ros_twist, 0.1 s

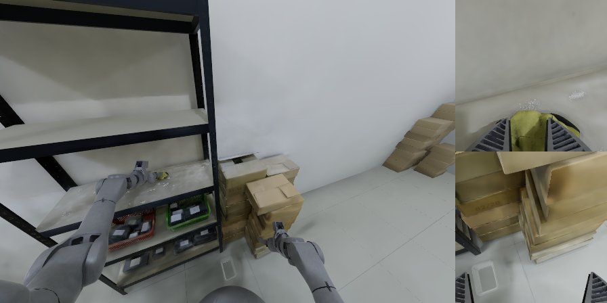R 435 -225 -219, 48 0 -88, -1 -100 0, 119. L 742 502 29, 82 0 -57, 1 -100 0, 36. Base. Camera 58 25 636, 85 0 -53, 0 -100 0

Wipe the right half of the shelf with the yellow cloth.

right_twist: {linear: {x: 0.000, y: 0.000, z: 0.000}, angular: {x: 0.00, y: 0.00, z: 0.00}}
right_gripper: {position: 0.119}
left_twist: {linear: {x: -0.017, y: 0.050, z: 0.004}, angular: {x: 0.00, y: 0.00, z: 0.00}}
left_gripper: {position: 0.036}
cmd_vel: {linear: {x: 0.000, y: 0.000}, angular: {z: 0.00}}
